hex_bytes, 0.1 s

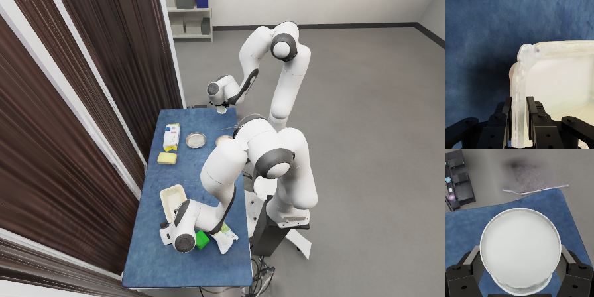R -15 978 1156, 13 82 55, 97 0 -22, 59. L -216 1035 383, -25 79 56, -32 -62 72, 13. Camera 1116, 0 78 62, 100 1 0

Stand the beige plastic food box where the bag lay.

8008008008008008004EA77E85D84F8146F895DD9B
